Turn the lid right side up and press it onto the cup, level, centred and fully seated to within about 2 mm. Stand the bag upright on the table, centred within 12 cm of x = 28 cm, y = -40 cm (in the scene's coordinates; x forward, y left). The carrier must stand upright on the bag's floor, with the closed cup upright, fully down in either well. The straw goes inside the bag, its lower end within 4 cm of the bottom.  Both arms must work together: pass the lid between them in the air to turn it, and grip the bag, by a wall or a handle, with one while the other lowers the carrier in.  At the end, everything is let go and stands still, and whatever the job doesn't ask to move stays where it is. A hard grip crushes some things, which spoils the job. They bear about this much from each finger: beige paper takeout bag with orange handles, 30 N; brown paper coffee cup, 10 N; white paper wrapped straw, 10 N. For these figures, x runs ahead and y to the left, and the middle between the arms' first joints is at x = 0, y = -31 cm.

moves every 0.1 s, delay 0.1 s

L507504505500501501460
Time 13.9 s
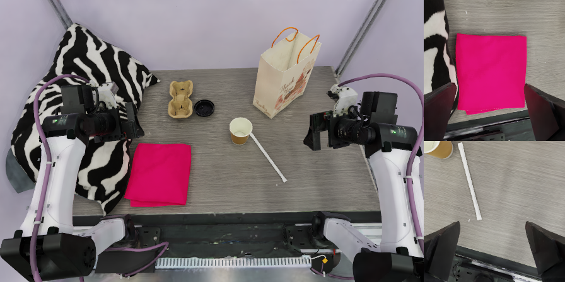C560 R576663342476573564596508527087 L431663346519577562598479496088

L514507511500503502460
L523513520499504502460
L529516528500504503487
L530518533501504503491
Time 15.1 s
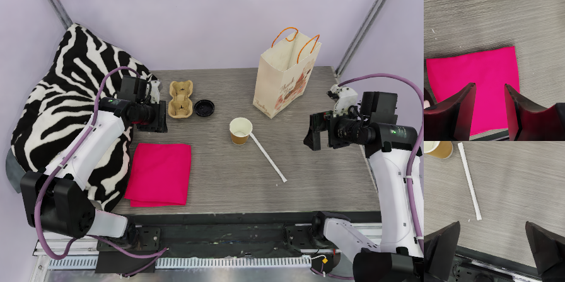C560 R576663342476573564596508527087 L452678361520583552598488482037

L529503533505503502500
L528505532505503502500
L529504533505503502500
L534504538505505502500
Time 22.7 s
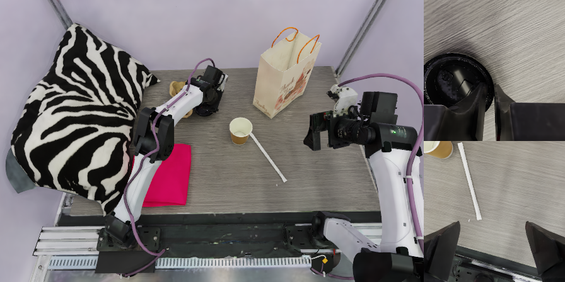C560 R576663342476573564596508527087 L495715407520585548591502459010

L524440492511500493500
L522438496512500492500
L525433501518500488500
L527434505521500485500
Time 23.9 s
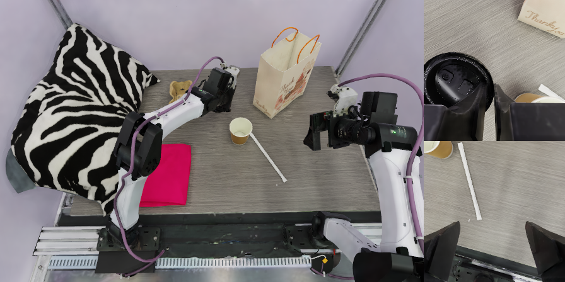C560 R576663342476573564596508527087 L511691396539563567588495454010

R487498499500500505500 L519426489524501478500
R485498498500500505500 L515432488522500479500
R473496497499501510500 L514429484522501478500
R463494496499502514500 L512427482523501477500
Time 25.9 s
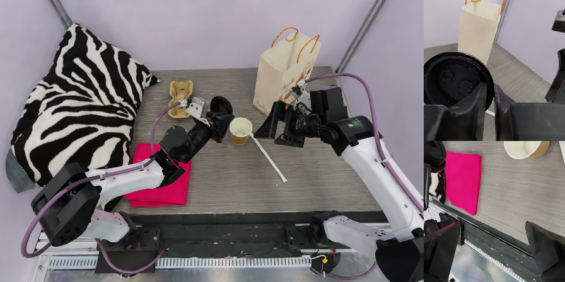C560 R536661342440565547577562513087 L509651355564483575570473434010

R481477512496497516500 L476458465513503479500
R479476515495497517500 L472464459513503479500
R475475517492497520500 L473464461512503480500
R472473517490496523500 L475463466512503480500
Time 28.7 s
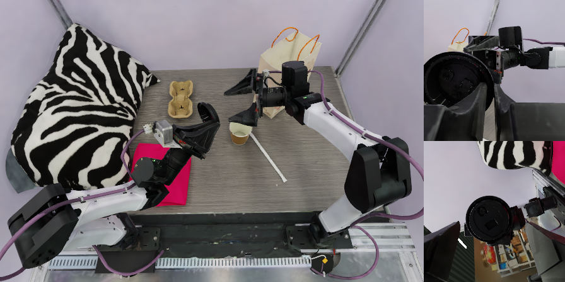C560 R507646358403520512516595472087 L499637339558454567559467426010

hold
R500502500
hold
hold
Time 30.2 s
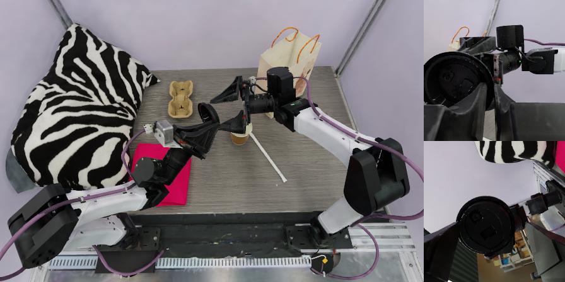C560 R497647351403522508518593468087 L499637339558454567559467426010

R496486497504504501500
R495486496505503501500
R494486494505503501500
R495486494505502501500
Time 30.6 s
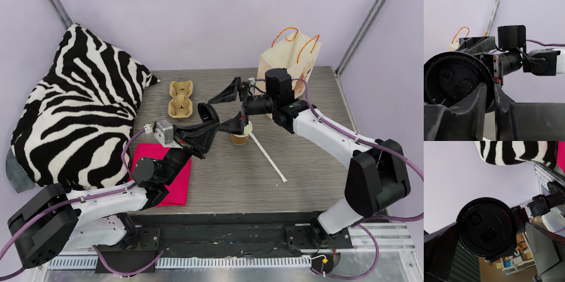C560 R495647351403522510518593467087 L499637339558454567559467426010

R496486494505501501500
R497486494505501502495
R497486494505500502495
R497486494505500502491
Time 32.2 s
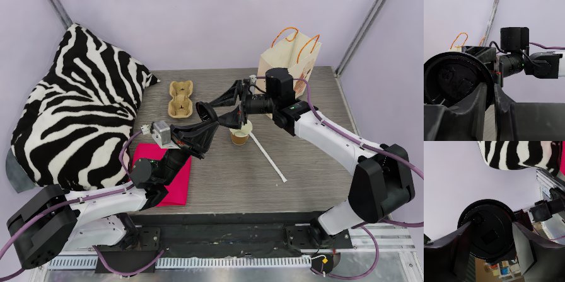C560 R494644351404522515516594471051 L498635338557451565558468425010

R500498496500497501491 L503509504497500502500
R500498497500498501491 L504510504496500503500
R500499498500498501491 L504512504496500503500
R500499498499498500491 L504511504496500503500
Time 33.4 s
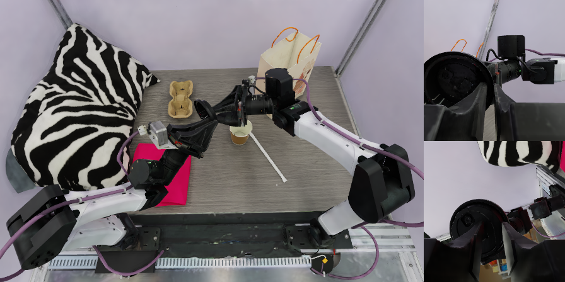C560 R494644350403521513517594471025 L497632337556447564557469424010

R500498501501500500491 L506518506494500505500
R500498502501500500491 L505517505494500505500
R500498502501500500491 L505516505495500505500
R500498502501501501491 L506518505494500506500
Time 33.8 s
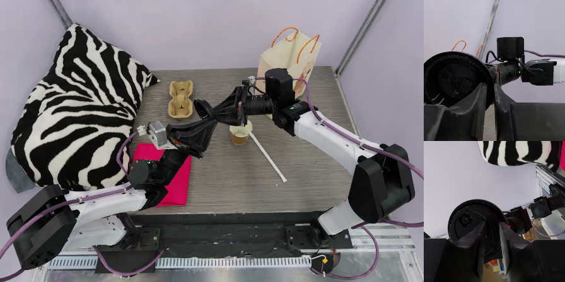C560 R494644349403522512517594470018 L497631337555446564557469424010

R499497502501501501492 L506519506494500506500
R499497502501501501493 L506519506494500506500
R500497502501501501494 L507520506494500506500
R500497503501501500494 L507520506494500506500
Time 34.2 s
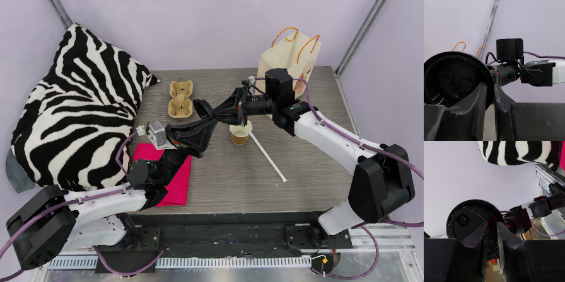C560 R494644349403521512517594470012 L497631337555446563557469424010

R500498503501501500495 L506520506494500506500
R499498503501501500495 L507520506494500506500
R499498503501501500495 L507521506493500507500
R500498503501501500495 L507522506493500507500
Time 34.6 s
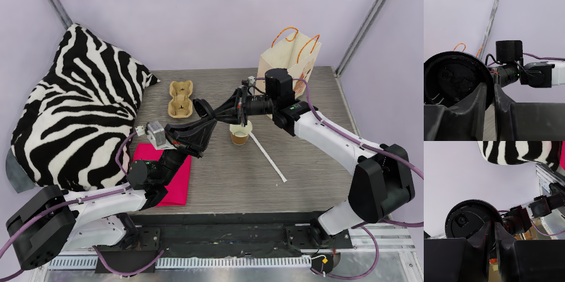C560 R494644349403521512517594470004 L496630337554445563557469424010

R500497503 L508523507493500507500
R499497503 L508523507493500507500
R500498503 L508523507493500507500
R500498503 L507522507493500507500
R500498503501501500506 L507522507493500507500
R499498503 L507522507493500507500
R500498503 L507522506493500507500
R500498503 L507522506493500507500
R500498503 L507522507493500507500
R500498503 L508523507493500507500
R500498503 L508523507493500507500
R500498503 L507522507493500507500
R505498507 L507522507493500507500
R509498510 L507522507493500507500
R510499511 L507522507493500507500
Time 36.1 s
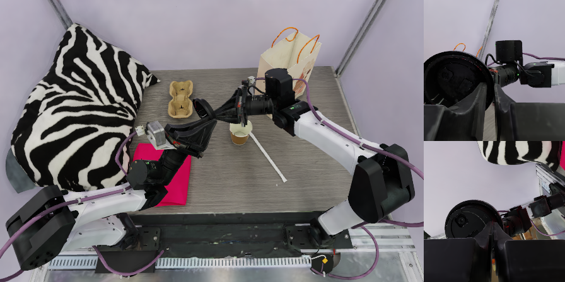C560 R495644349403521512517594471000 L497631337555446563557469424010

R512501511500501500540 L506518506494500505500
R512508510499501499540 L503511504496499503500
R512510510498501498540 L500503502
R512515509496501497540 L497496500
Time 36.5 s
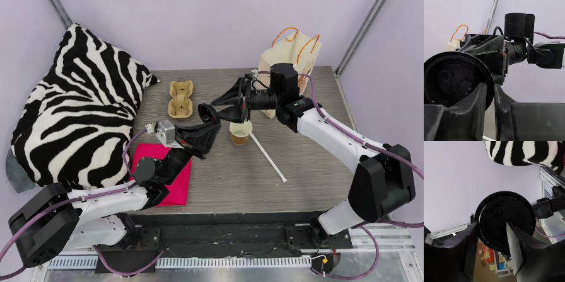C560 R497640351402518513514596475040 L500638339560455566559468426010

R511515510495502497540 L496494501501498497500
R511518511495502496531 L494491501502498496500
R512520514495504495510 L494489500503498496500
R511521515494504495500 L495490500503499496500
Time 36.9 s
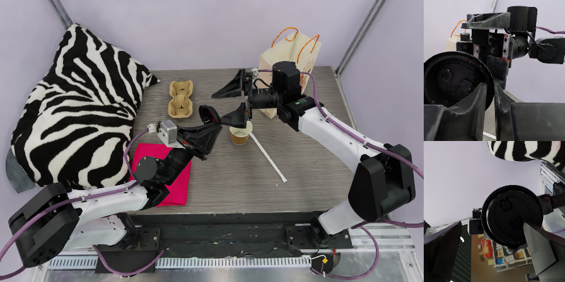C560 R498638350402516509513596477084 L500640339561458567559468426010

R510522514493505495500 L495490499503499496500
R510523515493506494500 L496492499502499497500
R510523517493508494500 L498495499
R509523518493509494500 L499498499
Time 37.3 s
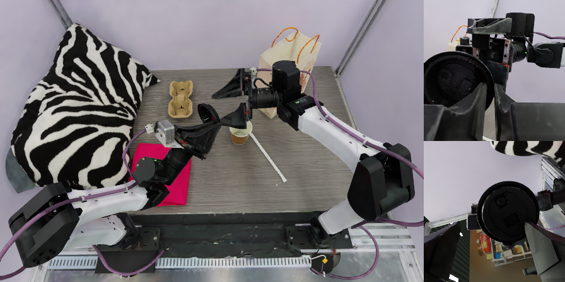C560 R498638349401515506513597478086 L499638339559455567559467426010

R509523519493509494500
R508523518493509494500
R506520514494507494500
R503515508496505496500
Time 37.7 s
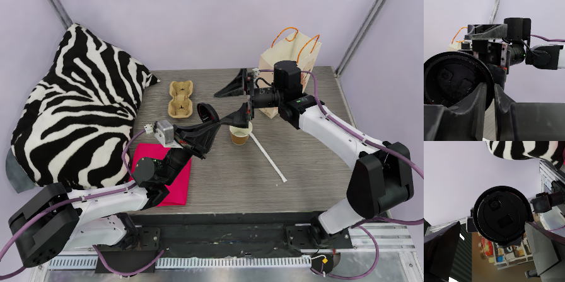C560 R499640352402517509514596475086 L499637339558454567559467426010

R501509502497502497500
R500504500
R500503499
hold
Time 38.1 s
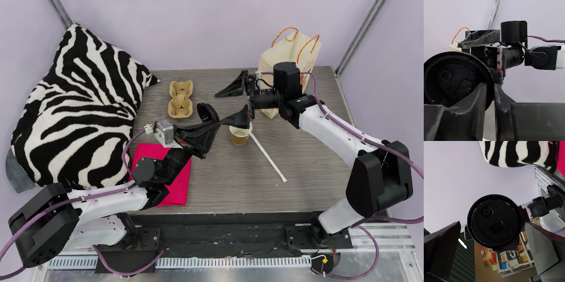C560 R500643354403521512517594471086 L499637339558454567559467426010

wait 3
R498500497
R496499496
R492498493
R488496491
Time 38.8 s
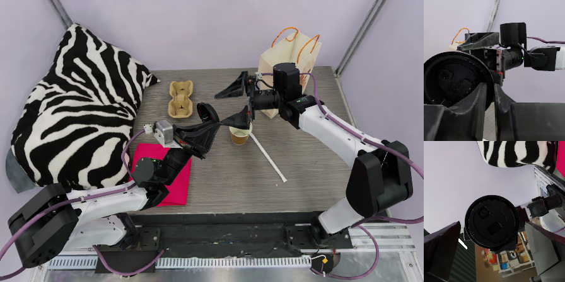C560 R500644354403522512517594470086 L499637339558454567559467426010

R489496492
R488494491
R489491492
R489489492503500502500
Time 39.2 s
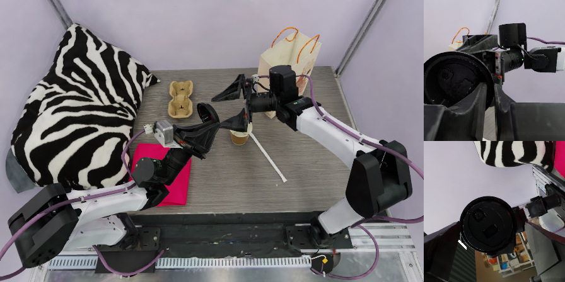C560 R498646352403523511519593470086 L499637339558454567559467426010

R490489492503500502500
R491488492503500502500
R491487492503500502500
R493487492503500503500
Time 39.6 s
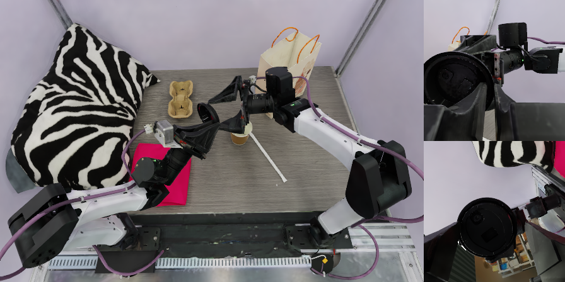C560 R496646351404524511520593470086 L499637339558454567559467426010

R494486493503500503500
R495486493503499503500
R495485492503499503500
R496485492503499503500
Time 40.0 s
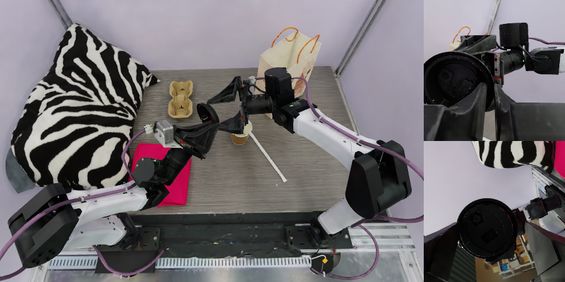C560 R495647351404524512519593469086 L499638339558454568560467427010

R496485492503499503500
R496486493503499503500
R498488494502499502500
R501493499
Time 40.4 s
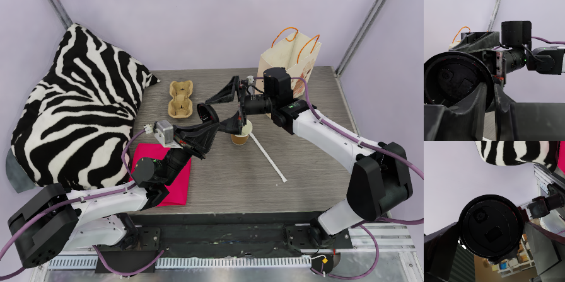C560 R494644349403522511518594471086 L499637339558454567559467427010

R502499502
R501500502
R501500502
R501501502
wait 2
R500500500500500500495
R500500500500500500495
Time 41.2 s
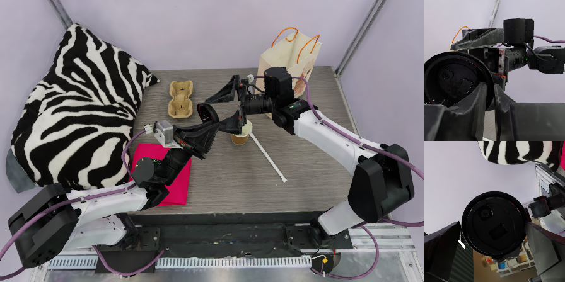C560 R494643349403521511518594472086 L499637339558454567559467427010

R500500501500500500491
R500500500500500500491
R500500500500500500491
R500500500500500500491
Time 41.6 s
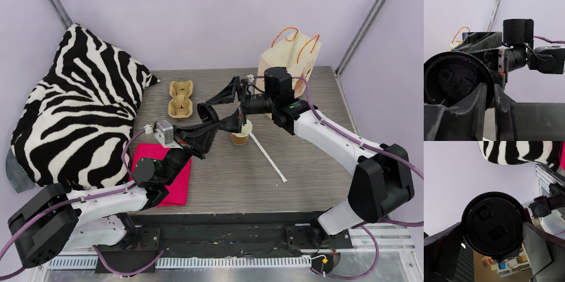C560 R494643349403521511518594472075 L499637339558454567559467426010

R500500500500500500491
R500500501500500500491
R500500501500500500495
R500500501500500500495
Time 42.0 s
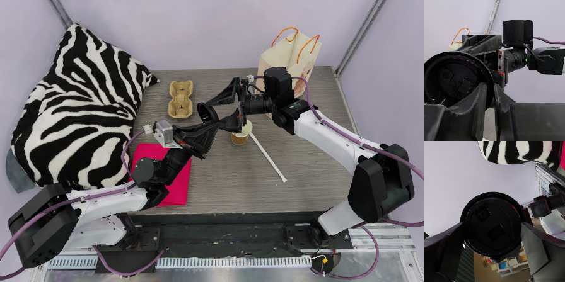C560 R494643349403522511518594472072 L499637339558454567559467426010

R500500500500500500495
R500500501500500500506
hold
hold
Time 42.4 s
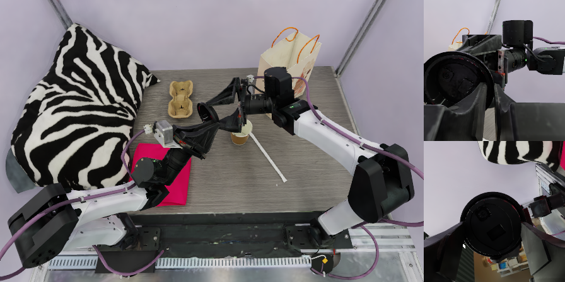C560 R494643349403522511518594472072 L499637339558454567559467426010

L500501500500500501526
L500501500500500501526
L500500500500500500522
L499497500
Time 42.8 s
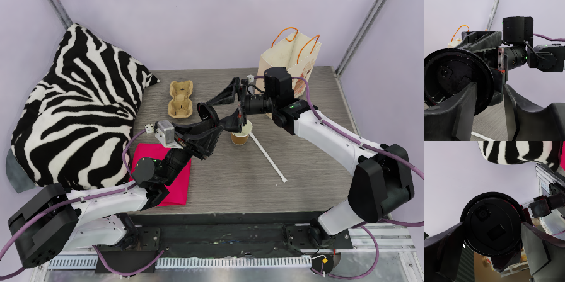C560 R494643349403522511518594472072 L499638339559455567559468426035

L498496500
L498496501
L498496501
R503500503 L493496497
R506500505 L488495492
R513503509502500498500 L474498492500499500500
R518506512503499496500 L463503492498498503500
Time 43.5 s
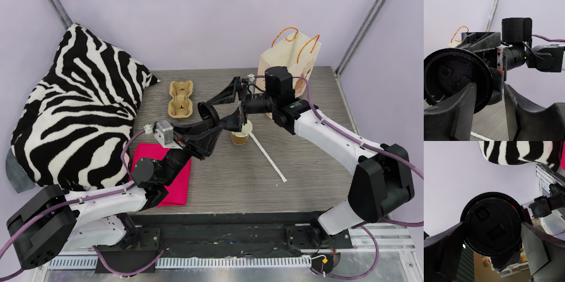C560 R495642350403521512517594472072 L498636337559454566559468426036

R518511510506498492500 L461515507494496507500
R516517506508497489500 L467526520489496511500
R513520501509496487500 L476538530485497514500
R512523498509495486500 L481546535482498516540
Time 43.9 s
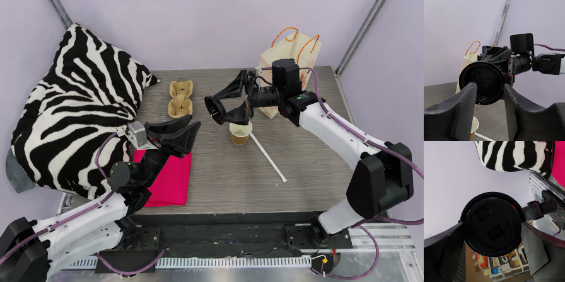C560 R499642354404525514522595478072 L483632339553452570564470430036

R512524499510496485500 L482541534483499515540
R513526500510497485500 L482532533484499513540
R511524501508498486500 L488521525488500509513
R512524502508499486500 L488520526488500509509
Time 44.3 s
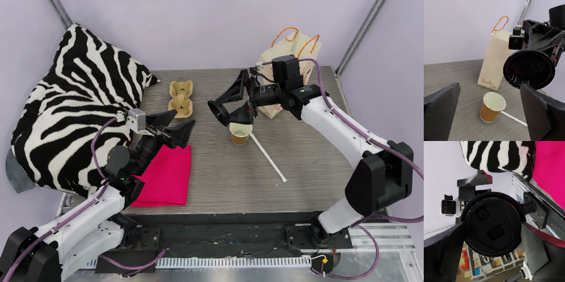C560 R502645354407533514532594490072 L475644351554471579573470439082

R512523503509499485500 L487522528488499509500
R513524503511499484500 L482523534487497510500
R512521503509499487500 L486518526490498508500
R514523503510499485500 L490520527489497509500
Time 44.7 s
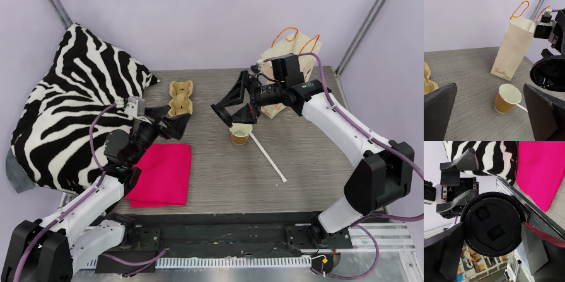C560 R504648355410541516542591499072 L470650360552485584578469446086

R515525504511499483500 L493522529487496510500
R514522504511499484500 L494520528488495510500
R516523504513498482500 L492524532485493511500
R517526504514498480500 L491528533483492512500
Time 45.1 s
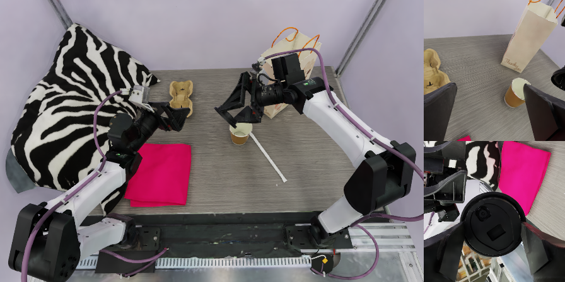C560 R507652356416549520552585509072 L469655368552499586581468451086

R515523503512498483500 L491524529486492511500
R515523502513497482500 L489527531485491512500
R516522502514497481500 L487531532483490513500
R514519500512497483500 L489524528486491511500
